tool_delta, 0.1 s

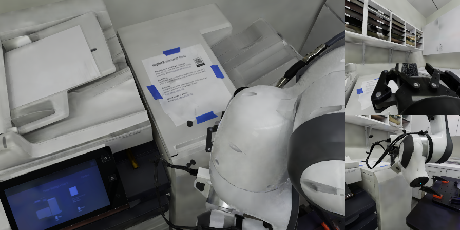R 169 632 396, 23 -37 90, 97 0 -24, 88. Camera 785, 0 85 53, 100 0 0

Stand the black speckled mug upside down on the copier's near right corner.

done
